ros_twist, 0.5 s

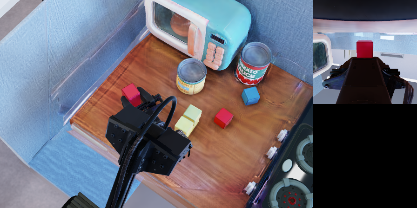R 292 166 55, 31 94 -16, -95 31 0, 29. Camera 6 -122 848, 35 27 -90, 62 -79 0

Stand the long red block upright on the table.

twist: {linear: {x: -0.002, y: -0.002, z: -0.024}, angular: {x: -0.03, y: 0.00, z: 0.00}}
gripper: {position: 0.000}
